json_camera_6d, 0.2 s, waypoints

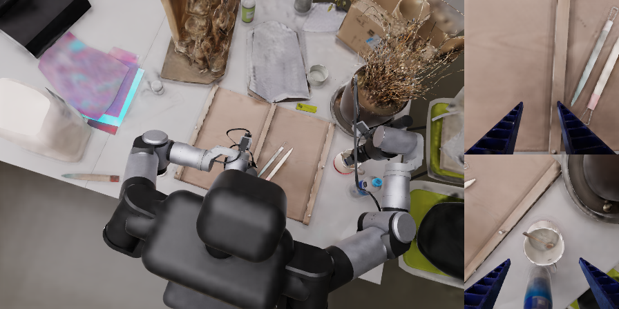R 473 1 1219, -8 9 99, 90 -41 11, 102. L 42 43 1278, 13 -5 99, 96 26 -11, 50. Camera 1318, 0 -26 -96
{"right": {"position": [0.473, 0.001, 1.219], "rotation": [-0.419, -0.907, 0.049, 0.904, -0.412, 0.114], "gripper": 0.102}, "left": {"position": [0.042, 0.043, 1.278], "rotation": [0.252, -0.964, -0.083, 0.959, 0.260, -0.110], "gripper": 0.050}}

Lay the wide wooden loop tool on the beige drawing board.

{"right": {"position": [0.473, 0.002, 1.219], "rotation": [-0.420, -0.906, 0.056, 0.904, -0.412, 0.116], "gripper": 0.103}, "left": {"position": [0.011, 0.046, 1.277], "rotation": [0.243, -0.967, -0.082, 0.962, 0.251, -0.110], "gripper": 0.051}}
